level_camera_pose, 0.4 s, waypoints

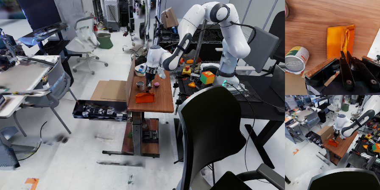R 40 742 963, -14 99 -8, 9 -6 -99, 9. Camera 827, 0 63 78, 100 0 0
R510686491486599492509494401009

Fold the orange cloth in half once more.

R509686491485599491509493401000
